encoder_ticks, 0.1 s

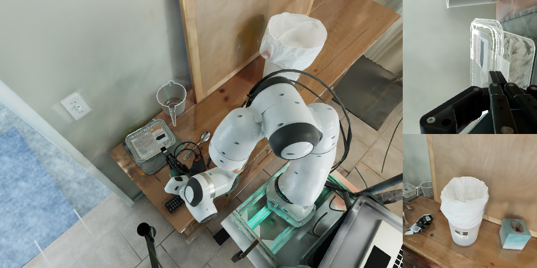R joints 18 18 39 -147 -115 99 67, 447 302 79, 98 -14 -17, -17 0 -98, 3. Camera 9 447 1073, 36 -28 -89, -64 -76 -2
2251,2257,2493,372,736,3175,2814,3

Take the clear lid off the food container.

2237,2214,2502,364,746,3208,2800,0
